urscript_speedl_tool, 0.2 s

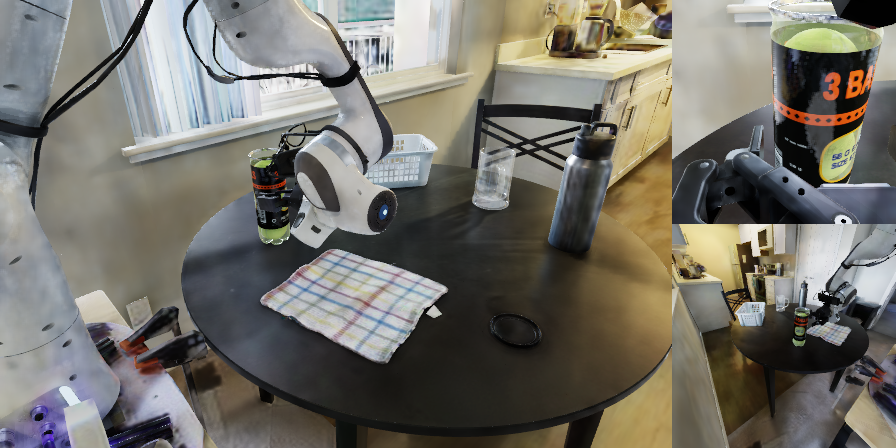R -137 369 871, -60 23 77, 79 1 61, 89. Camera 505, -1 46 89, 100 3 0

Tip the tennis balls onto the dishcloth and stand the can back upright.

speedl(in_tool([0.000, 0.003, 0.051, 0.00, 0.00, 0.00]), a=5)
rq_move(0)
